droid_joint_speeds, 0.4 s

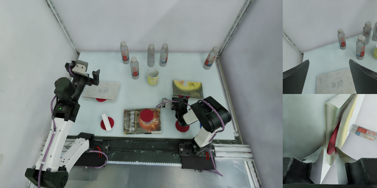R joints 27 98 16 46 28 -72, 328 -263 22, 86 -10 -51, 51 -3 86, 26. L joints -7 44 49 -4 5 14, 307 270 363, 98 -19 4, -18 -96 -23, 87. Camera -175 -24 950, 50 5 -86, 4 -100 -3

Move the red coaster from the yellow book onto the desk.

[0.01, 0.00, 0.00, -0.01, 0.01, 0.00, 0.71, 0.00, 0.00, 0.00, 0.00, 0.00, 0.00, 0.00]
